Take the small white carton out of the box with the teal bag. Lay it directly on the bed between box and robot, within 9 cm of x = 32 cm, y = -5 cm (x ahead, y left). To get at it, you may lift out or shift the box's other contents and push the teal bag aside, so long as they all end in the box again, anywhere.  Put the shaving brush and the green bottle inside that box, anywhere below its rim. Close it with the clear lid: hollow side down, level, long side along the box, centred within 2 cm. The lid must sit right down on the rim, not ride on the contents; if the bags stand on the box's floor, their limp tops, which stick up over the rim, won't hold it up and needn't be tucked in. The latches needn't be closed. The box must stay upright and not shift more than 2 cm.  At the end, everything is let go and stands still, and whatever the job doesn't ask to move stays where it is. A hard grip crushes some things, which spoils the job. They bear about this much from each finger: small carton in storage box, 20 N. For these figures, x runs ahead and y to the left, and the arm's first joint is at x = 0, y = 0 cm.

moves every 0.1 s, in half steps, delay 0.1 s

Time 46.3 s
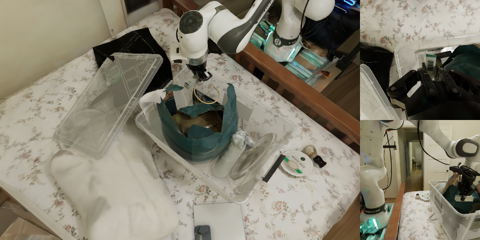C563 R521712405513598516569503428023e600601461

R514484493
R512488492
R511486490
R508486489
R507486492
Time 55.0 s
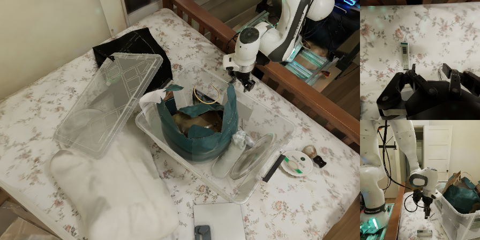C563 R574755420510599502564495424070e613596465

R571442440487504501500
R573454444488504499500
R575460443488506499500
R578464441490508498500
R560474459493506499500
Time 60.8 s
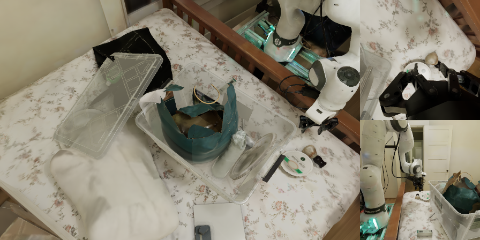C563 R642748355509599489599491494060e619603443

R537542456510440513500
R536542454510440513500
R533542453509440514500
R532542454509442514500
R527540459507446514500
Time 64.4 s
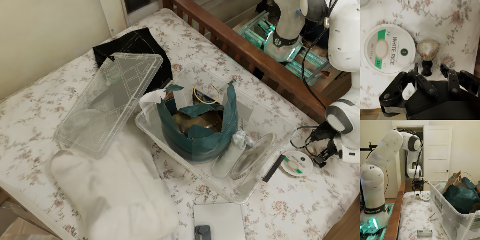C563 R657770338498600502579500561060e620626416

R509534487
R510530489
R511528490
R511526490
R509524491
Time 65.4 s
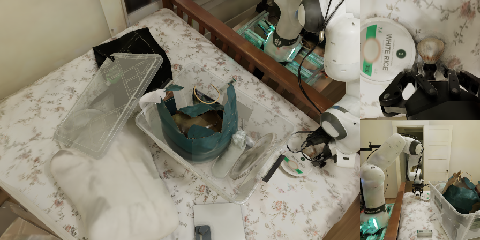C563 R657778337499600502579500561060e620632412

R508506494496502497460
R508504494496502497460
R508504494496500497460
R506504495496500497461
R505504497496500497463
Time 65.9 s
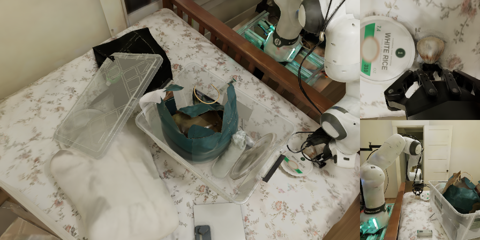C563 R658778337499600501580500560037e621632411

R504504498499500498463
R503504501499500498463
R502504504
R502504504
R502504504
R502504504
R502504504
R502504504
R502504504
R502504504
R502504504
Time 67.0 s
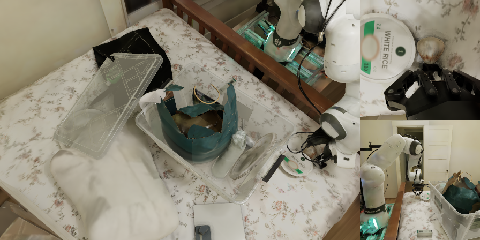C563 R658778336500600500580500560037e621632412

R502504504
R502504504
R502504504
R503492505
R505480506
R510446511
R514414516
R502384532502506499490
R484364547503512501490
R445364576506526504490
R416370599506536504490
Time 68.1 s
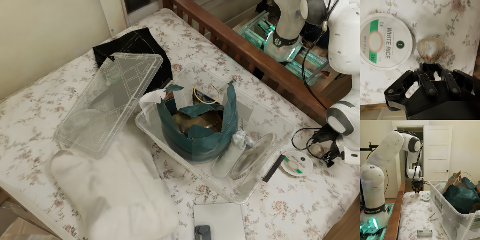C563 R660765336502600497582500557037e620624418

R426406592506530504490
R419412600506532504490
R417412605506538504490
R409406611505544502490
R428422591504532503490
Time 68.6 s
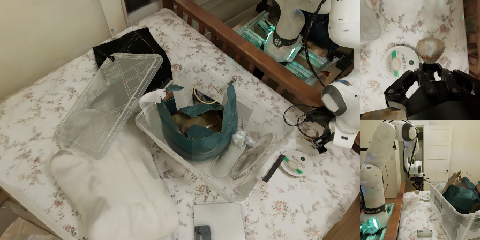C563 R648752347502600499592499540037e618611431

R421418595504532503490
R428426591504530503490
R425428590504528503490
R423428589504526503490
R444444573504516505490
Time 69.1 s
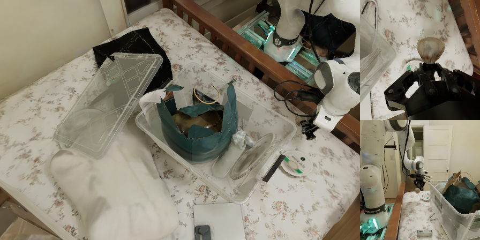C563 R634741358502600498598498518037e621601447

R444446573504514505490
R443446575505516502490
R434444580505518502490
R445452567505514502490
R442450569505514502490
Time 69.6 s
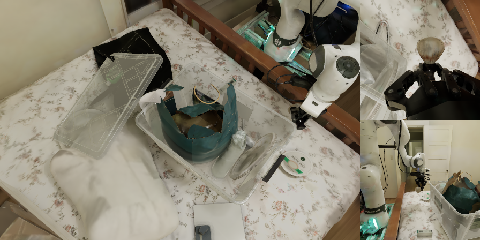C563 R623734366501600498600499504037e627596459

R440450570504514500490
R432446576504518500490
R446454565504512500490
R445454567504512500490
R445452567504514498490
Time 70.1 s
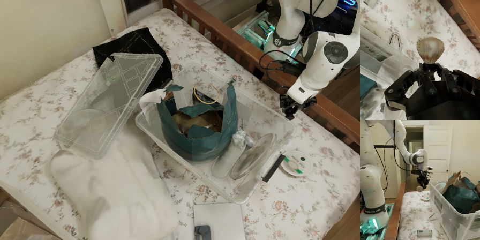C563 R611727374499600498600501491037e633594469

R437448574504518498490
R452456562504512498490
R450456563503512496490
R450456563503514496490
R439454568505516496490
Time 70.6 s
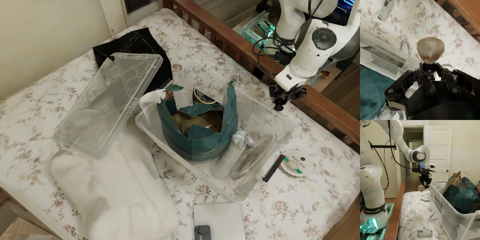C563 R600721381498600499598502481037e637593476

R456462558505512496490
R454464557505510496490
R449464557505512496490
R438460560505514496490
R453466551505508496490
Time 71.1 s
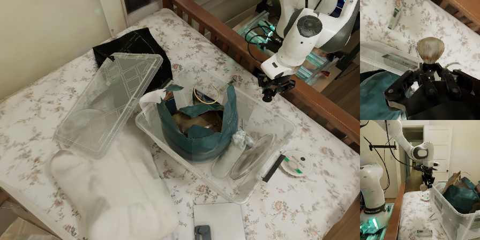C563 R587715388499600500595501468037e639593480

R448464549505508496490
R442464547507508497490
R429460551509510496490
R446466541507506497490
R442468541508506494490
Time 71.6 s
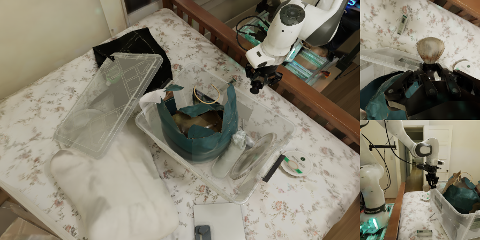C563 R576711394499600500592501460037e639593481

R438472538508506494490
R426470541510508493490
R442478532508506494490
R439478531510506493490
R435480531510506493490
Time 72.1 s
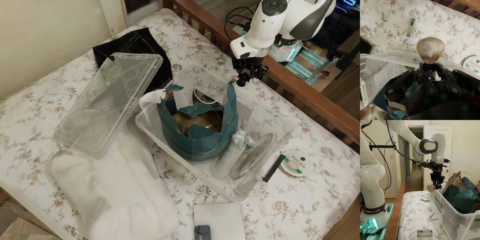C563 R564707400499600502588502452037e637593480

R423476534512508492490
R442480527509506491490
R438480527509506491490
R436480528511508490490
R424476531511508490490
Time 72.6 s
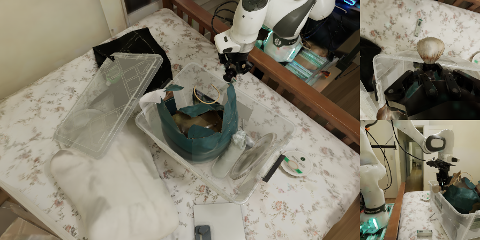C563 R551705404500600506584503447037e630593477

R441478525509506491490
R436482519509508491490
R431484513509510491490
R429484509512512492490
R424492494512514492490
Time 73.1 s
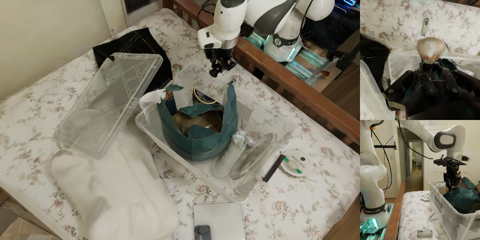C563 R535702407502600509580504440037e621594472

R421500477511516490490
R429504467511514490490
R437508461511514490490
R448508460509512491490
R458506462509510491490
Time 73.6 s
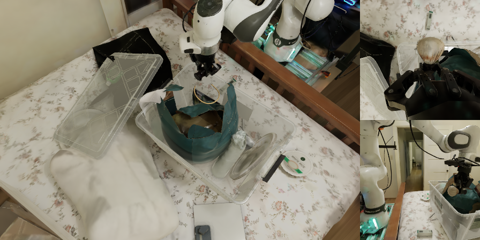C563 R522704402504599513574506433037e608598465

R469502466507508492490
R477498471507506492490
R486494475506504493490
R492492482506504493490
R495490485506502493490
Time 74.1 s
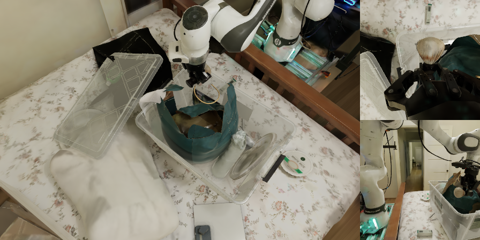C563 R516707397505599514571506430037e599602460

R497490488506502493490
R497490488506502493490
R498492490506502493490
R502490495506502493490
R505488497504500494490
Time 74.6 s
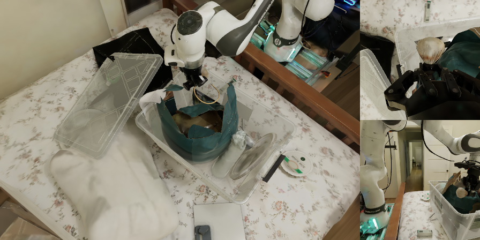C563 R513708394506599515570506429037e596604458

R509486500504500494490
R512484503504498494490
R513484505504498494490
R513484505504498494490
R512486503
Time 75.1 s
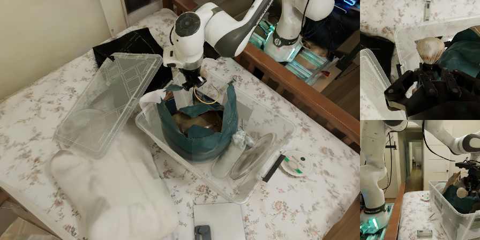C563 R513708394507599516570506428037e595605457

R509490500
R506496499
R504500500
hold
hold
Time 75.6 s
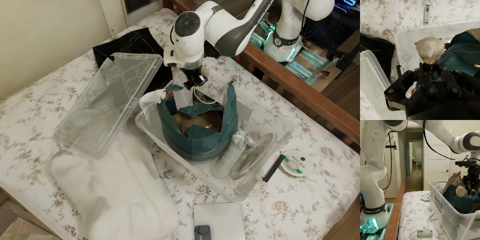C563 R514706394509598517570506429037e595605457

hold
R501514502
R499528503500500500490
R499556503501500502490
R496582502
R494588501501500506490
R492596502501500506490
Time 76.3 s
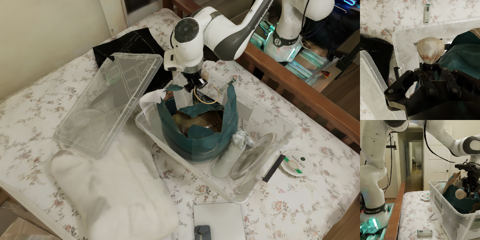C563 R514713394510598518571506429037e593606456

R493598503502500508490
R493598503502502508490
R493600503502504510490
R493600503502504510490
R491600504502504510490
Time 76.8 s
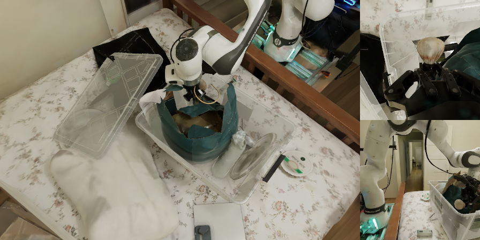C563 R514730395508598519572507431037e588610453

R491600504502504510490
R490602502502504510490
R492594502502504510490
R492596502502504510490
R492596502502504510490
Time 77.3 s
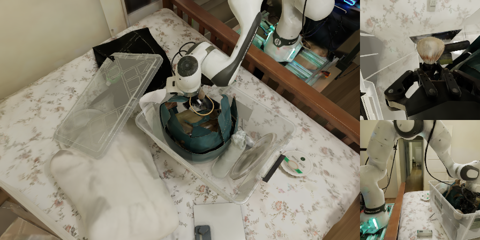C563 R513750395506598520572510431037e581617448

R492578502502504510490
R489580501502502510490
R488584499502502510490
R486588498501502511490
R486586498501504511490
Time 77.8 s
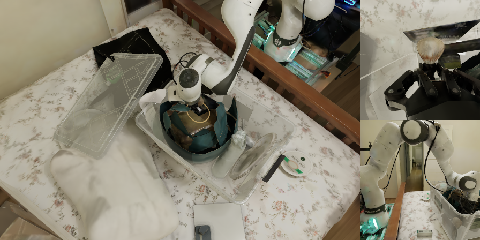C563 R514764396505598521572511432037e577624445

R485574496501504511490
R485562496502504510490
R485548496502504510490
R485540496502502510490
R485534496501502511490
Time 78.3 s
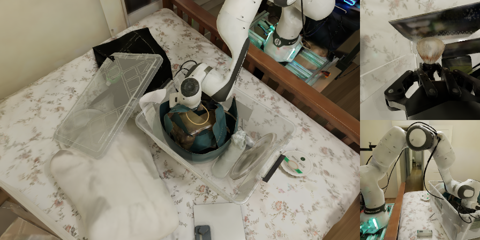C563 R514777396503597522572513432037e574631441

R485530496501502511490
R486522498500504509490
R488522497502504508490
R488522497502502508490
R488524497502502508490
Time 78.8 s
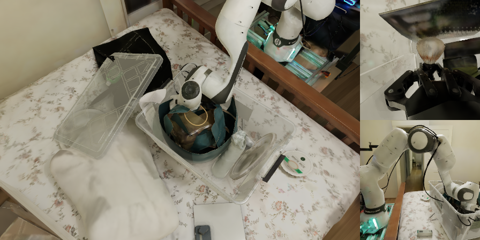C563 R513780396502597522572514431037e573633440

R489524496502502508490
R490520498502502508490
R490514498502502508490
R488510499502502508515
R488508499502502508515
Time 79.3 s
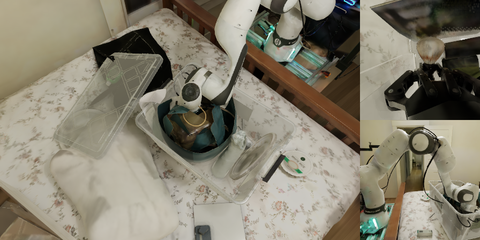C563 R513782396502597522572514432037e572635439

R488508499502502508515
R492506497501502506509
R496506497
R498504496
hold
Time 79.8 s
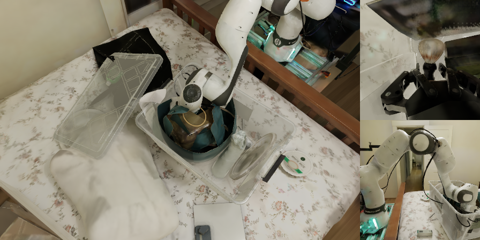C563 R512783396499597523570517431052e573635438

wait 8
R502488499
R502476499499500498500
R503446496497500495500
R507414497497500493500
R509378496495502489500
R516350497494502487500
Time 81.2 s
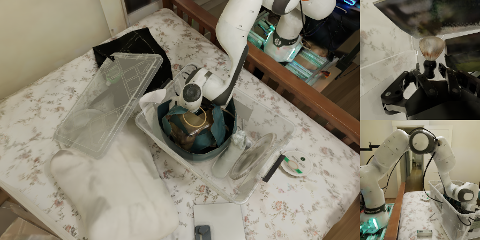C563 R511780395498597523570517431052e574633438

R523330498491502486500
R529320502491502485500
R539320508491502485500
R543324515491502485500
R544330519491500485500
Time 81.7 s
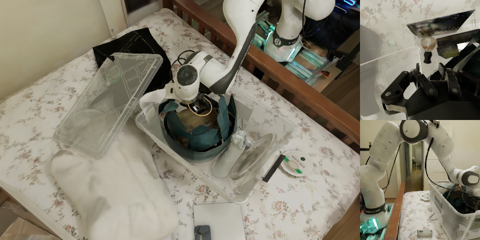C563 R509752391502598519570513429052e580620446

R544334519491500485500
R540346523486504484506
R534360526484508485506
R522388538476518487500
R513412547471524489500
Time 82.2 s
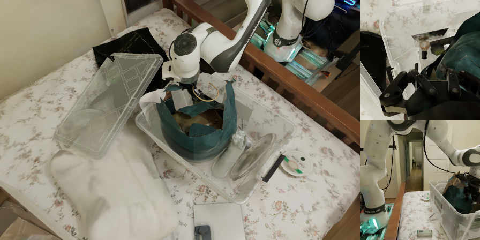C563 R510724392506599513567505426058e589609454

R506434555466530489500
R504446560464534493500
R499452558462536494507
R497454559461538496507
R497456559462538498505
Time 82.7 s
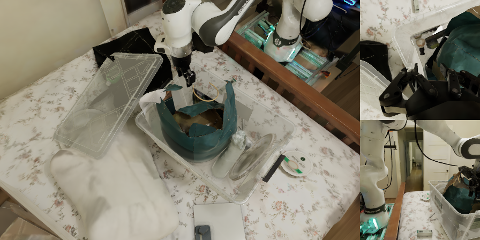C563 R505712400510599492550488414063e594603463

R497458559460538499500
R497462559460540499500
R498466561461540501500
R497472563461540501500
R497476565461540501500
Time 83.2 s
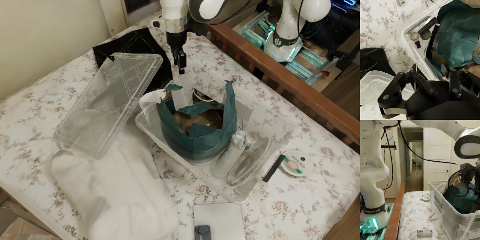C563 R499706409506594467526467409066e599600470

R497482565461540501500
R496486568461540503500
R495492569461540503500
R496496571463540502500
R496500571463540502500
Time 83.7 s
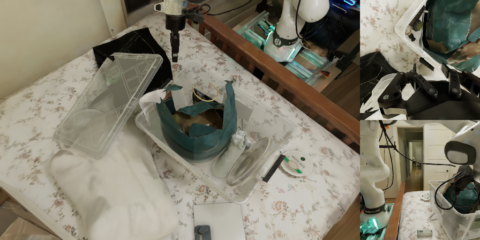C563 R494705420495584446503446416066e603598475

R494500571463540502500
R494502571462542504500
R492500572462542504500
R492500572462542504500
R490500573464542504500
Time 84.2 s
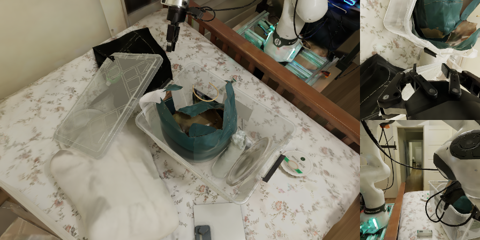C563 R489707434478569431481428434066e603598478

R489500571464542504500
R490502569461542503500
R490508560461540503500
R491514553460540503500
R494522543461540503500
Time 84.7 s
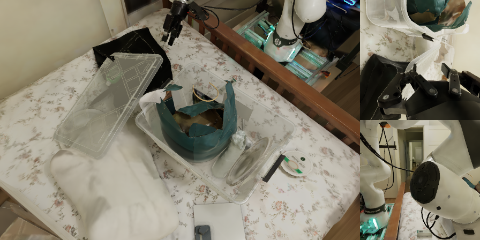C563 R485708445460555427467417455066e602598481

R494528534461542503500
R498538523461542503500
R500542513462542504500
R503550505464542504500
R505548502467538505500
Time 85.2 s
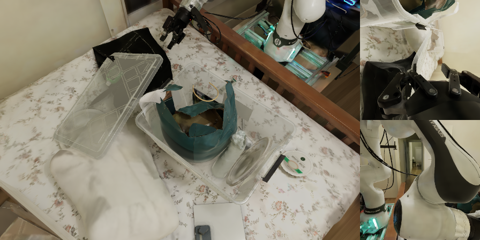C563 R483715448442539428459410485066e596600482

R507540501473532504500
R506532499478528504500
R504524500482524504500
R505518502485522505500
R506516504486520504500
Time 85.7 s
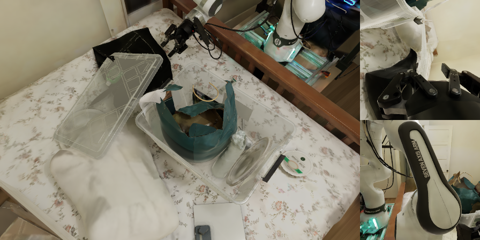C563 R483724447430528434458410507066e589604481

R506514504489518505500
R507508506493516503500
R507508506493516503500
R507508506491516504500
R509506505493514503500
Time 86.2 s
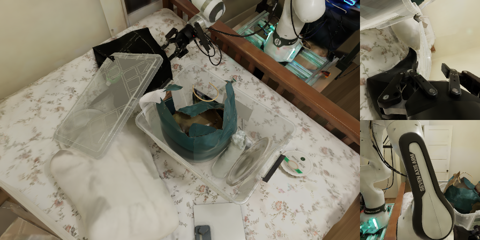C563 R482727446426524438458410515066e585606481

R511504508495512504500
R509500509497510504500
R507494510498508505500
R507492510500508504500
R508492512500508504500
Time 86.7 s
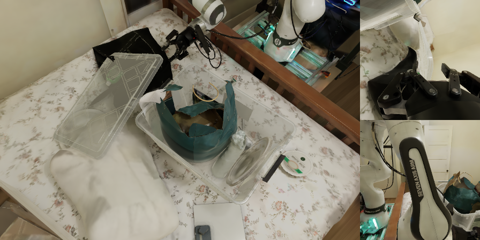C563 R483728445424522439459411518066e584607480

R509494509500506504500
R510494507
R507492506
R503492505
R501490502
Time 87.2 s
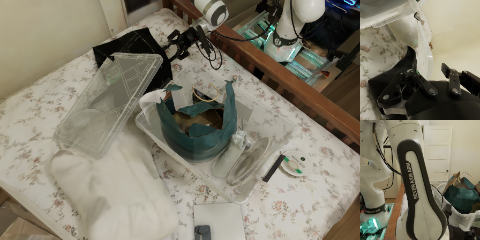C563 R484729446422521441461410519066e584607481

R500492500
hold
hold
hold
R500504500
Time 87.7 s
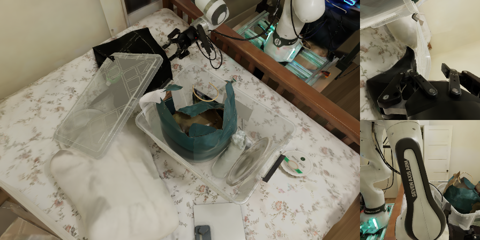C563 R484727447422521441462410519066e585606481

R498504501
R498504501
R498504501
R498504501
R498504501
R498504501
R498504501
R498504501
R498504501
R498504501
R494504496
R488504493
R472506482501500497500
R457508469
R444510460503500496500
R438514452
R451514461
R455516466
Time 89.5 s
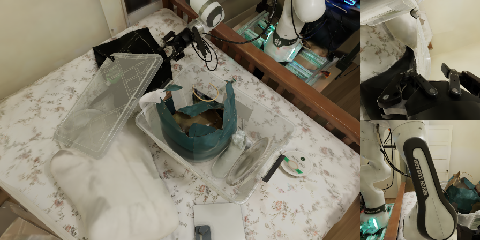C563 R477728441422522441461409517066e582608479

R460520470
R461518474
R464518475
R468516475
R472514478
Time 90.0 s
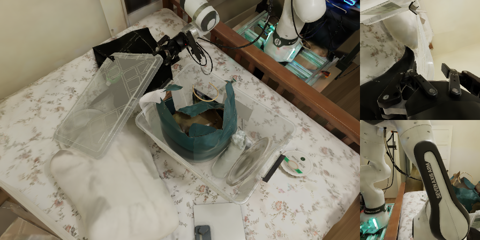C563 R472729438422523441461409516066e579611477

R475512479
R477512480
R478510482
R478510482
R482508484
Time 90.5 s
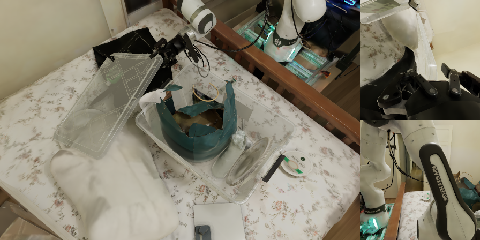C563 R469731436422523441461409516066e577613476

R485508487
R489506490499500498460
R491506491499500498460
R492504493499500498460
R494504492499500498460
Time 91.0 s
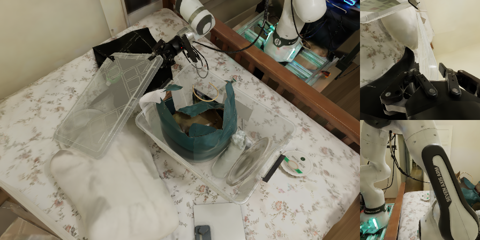C563 R468731435422523441461409516049e576614476

R495504494499500498460
R496504495499500498465
R497502499499502498474
R498504501499500498480
R501504502499500498480
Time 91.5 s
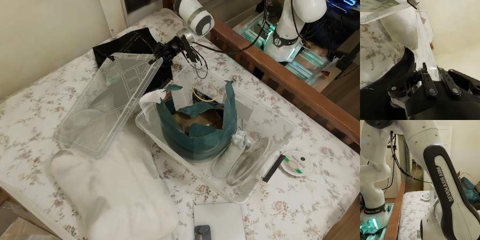C563 R467731434423523441461409517021e576614476

R501506502499500498480
R501506502
R501506502
R501506502
R501506502
R501506502
R501506502
R501504502
R501504502
R501504502
R501504502
R501504502
R501504502
R499496503501500502490
R497486504500500504490
R492460506501500513490
R484436508502498523490
R486400507505498535490
R493372503505498544490
R505348497508496549482
R521336492509496553483
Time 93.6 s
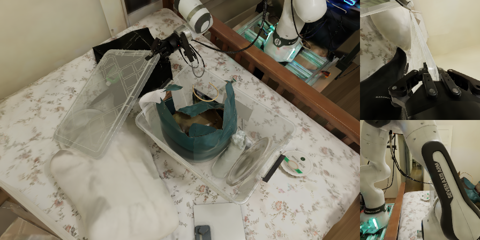C563 R463723435421515441471406516017e577612476

R524358495506496546484
R529346495503496549484
R531336496503498554490
R540330492502494556490
R537358494502494546490
